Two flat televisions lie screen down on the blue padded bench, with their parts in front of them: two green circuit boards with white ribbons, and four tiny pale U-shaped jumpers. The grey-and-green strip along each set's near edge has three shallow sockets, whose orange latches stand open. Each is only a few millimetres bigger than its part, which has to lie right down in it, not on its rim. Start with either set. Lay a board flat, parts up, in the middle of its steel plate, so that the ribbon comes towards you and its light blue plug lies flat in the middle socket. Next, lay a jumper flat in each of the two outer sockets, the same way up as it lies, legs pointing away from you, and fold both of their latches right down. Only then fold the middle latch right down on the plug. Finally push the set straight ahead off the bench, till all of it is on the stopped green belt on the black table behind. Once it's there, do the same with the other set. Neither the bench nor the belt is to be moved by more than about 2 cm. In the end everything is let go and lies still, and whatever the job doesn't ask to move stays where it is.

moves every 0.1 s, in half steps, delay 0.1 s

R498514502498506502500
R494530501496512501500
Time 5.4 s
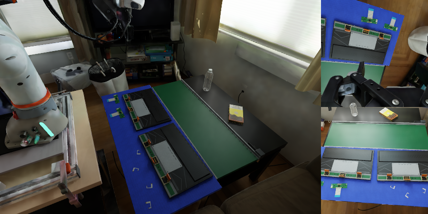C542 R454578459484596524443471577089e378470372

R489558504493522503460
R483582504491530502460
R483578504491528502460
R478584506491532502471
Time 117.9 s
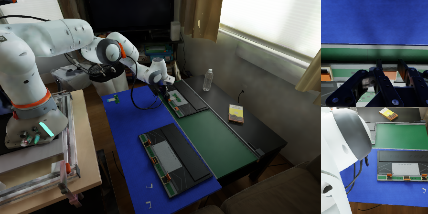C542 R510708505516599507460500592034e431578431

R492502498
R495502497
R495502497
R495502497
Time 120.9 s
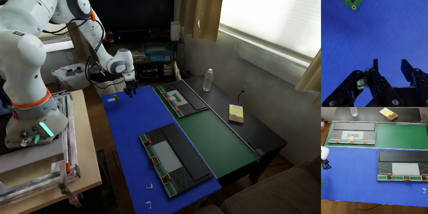C542 R446696504504600500553497585046e399540451

R425474498504542501500
R437474499504538501500
R429474499504540501500
R423474498504542501500
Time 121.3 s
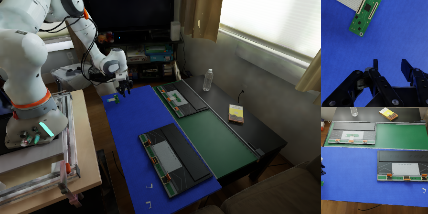C542 R435696505503600500568498573046e391539452

R433476496504536501500
R429484495503538503500
R429494497503540503500
R450492495503532503500
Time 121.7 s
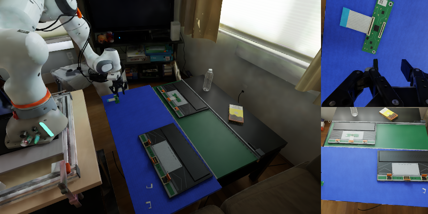C542 R423696505502600500581498559046e384538452

R460508497502530502500
R472522498502530502500
R482524498502526502500
R491530502502522502500
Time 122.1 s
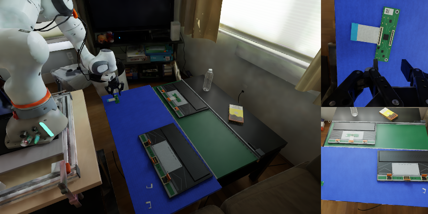C542 R416698504501600499589499546046e379539452

R496532507503520503500
R499530512503518503500
R499528514504514501500
R499526514504512501500
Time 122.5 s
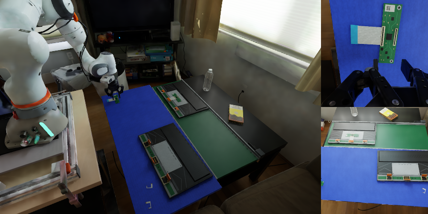C542 R416703503501600498592500538046e379543453

R499524514506508501500
R499516514505506503500
R499510514505504503500
R499504514505504503500
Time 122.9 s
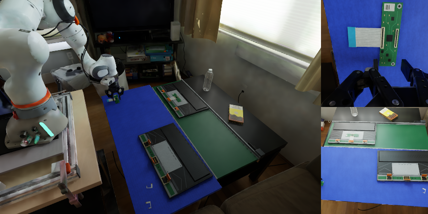C542 R416706503501600498593500536046e379546453

R499502514505504503500
R499502514505504503500
R499504514505504503500
R497504512
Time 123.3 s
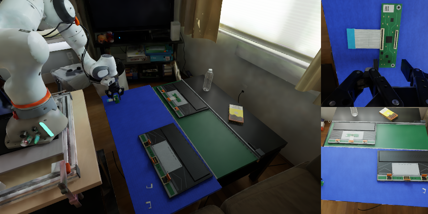C542 R416706504501600498594500535046e379547453

R498504508
R499506504
R497506503
R499504504
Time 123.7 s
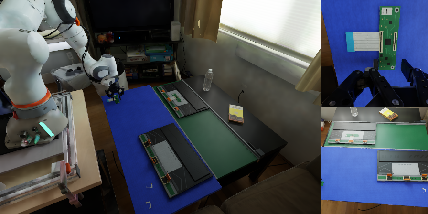C542 R415707504500600499594500533046e379547453

R499504504
R499504504
R500504502
R502504502
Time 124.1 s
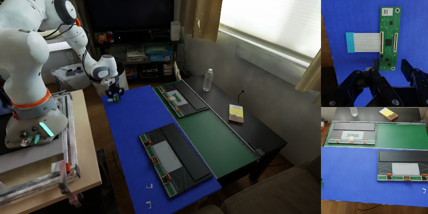C542 R415707505500600499594501533046e380548453

R502502502
hold
hold
hold
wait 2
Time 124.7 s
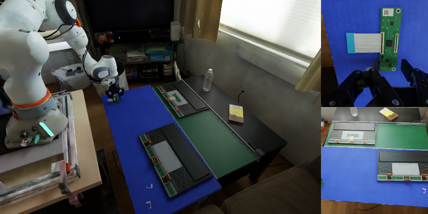C542 R415708505499600499594501533046e380548453

hold
hold
hold
hold
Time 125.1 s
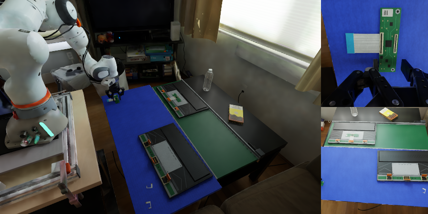C542 R415708505499600500594500534046e380548453

hold
R502504498
R502506500498498498500
R502508500
R502508502500496498500
R502508502
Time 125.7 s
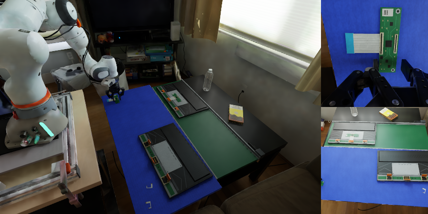C542 R415708505500600500594500534046e380549453

R500508502
R500508502
R500506502
R502506502
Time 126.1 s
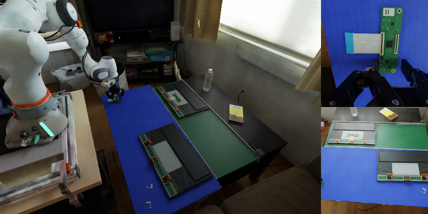C542 R415709505500600500594500535046e380549453

R501506504
R501506504
R501506504
R502506502
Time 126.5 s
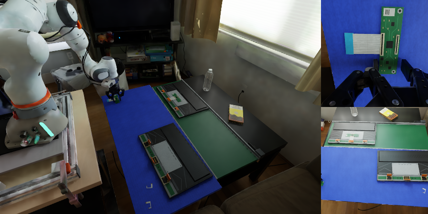C542 R415710505500600501594500535046e380550454

R502508502
R502508502
R502508502
R502506502
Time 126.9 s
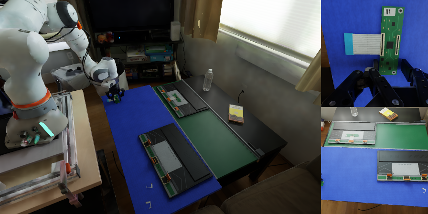C542 R415711505500600500594500535046e380551454

R502506502
R502506502
R502508502
R502508502
R502508502
R502508502
R502508502
R501508504
R501508504
R502508502
R501508504
R501506504500500500495
R502502502500500500495
R502502502500500500493
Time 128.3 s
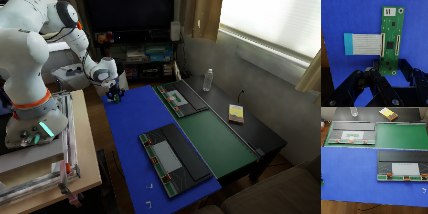C542 R415711505500600501593500536043e380551454

R500498498
R500498498498500500493
hold
R501498496498500500464
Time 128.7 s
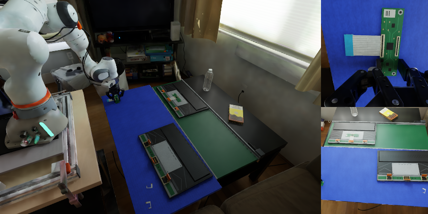C542 R415710505500600501593500536035e380551454

R501498496498500500467
R503498497498500500468
R503498497498500500468
R501498496498500500468
R501498496
R501498496
R501498496
R501498496
R501498496
R501498496
R501500496
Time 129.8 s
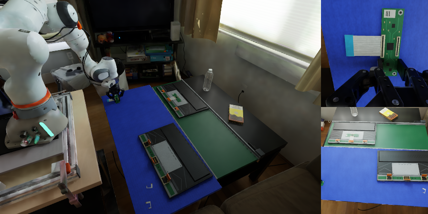C542 R415710505500600501593499536032e380551454

R499500496
R497500497
hold
hold
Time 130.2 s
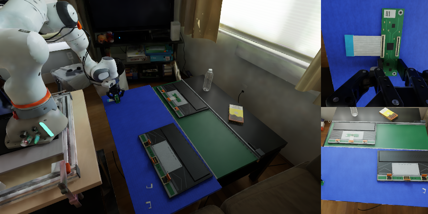C542 R416710505500600500593500536032e380551454

hold
hold
hold
hold
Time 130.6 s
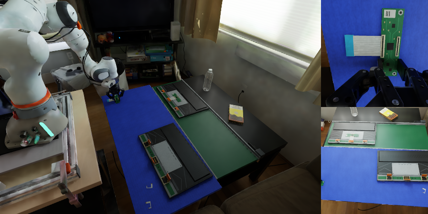C542 R415710505500600500593500536032e380551454

R500484498
R500468498
R501436496
R501406496
